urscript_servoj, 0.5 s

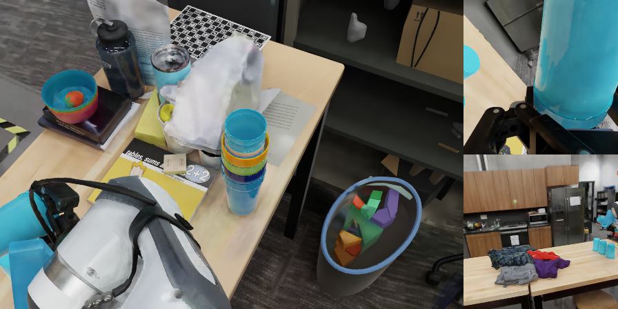R joints -76 1 41 -128 155 156 -44, 368 556 271, 38 87 -31, 53 7 84, 74. Camera 145 159 910, 54 20 -82, 35 -94 0
servoj([-1.3182, 0.0137, 0.7165, -2.2356, 2.7065, 2.7292, -0.7609])
rq_move(41)

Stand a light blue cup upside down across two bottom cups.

servoj([-1.3209, 0.2809, 0.7941, -2.1062, 2.5176, 2.8072, -0.3459])
rq_move(101)
